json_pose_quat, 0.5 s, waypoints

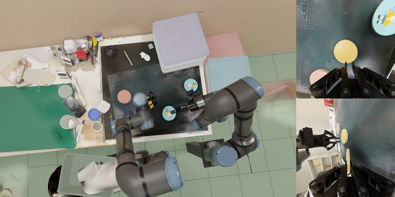R 301 -32 59, -13 91 -40, -1 -41 -91, 11. L 369 162 37, 0 0 -100, -96 -27 0, 21. Camera 177 140 1418, 17 -2 -98, -16 -99 -1
{"right": {"position": [0.301, -0.032, 0.059], "rotation": [0.544, -0.836, -0.031, 0.058], "gripper": 0.011}, "left": {"position": [0.369, 0.162, 0.037], "rotation": [0.001, 0.796, -0.605, -0.001], "gripper": 0.021}}

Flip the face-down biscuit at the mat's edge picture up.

{"right": {"position": [0.298, 0.005, 0.055], "rotation": [0.544, -0.836, -0.052, 0.054], "gripper": 0.010}, "left": {"position": [0.373, 0.185, 0.037], "rotation": [0.001, 0.802, -0.598, -0.001]}}
